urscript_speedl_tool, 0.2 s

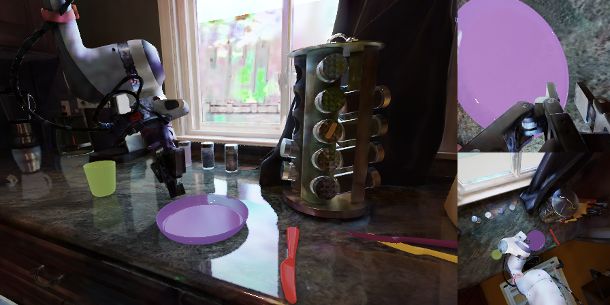R -127 210 520, 30 90 -33, -63 44 64, 20. Camera 252, -1 23 97, 100 3 0

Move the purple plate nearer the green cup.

speedl(in_tool([0.000, 0.002, 0.025, 0.00, 0.00, 0.00]), a=5)
rq_move(194)
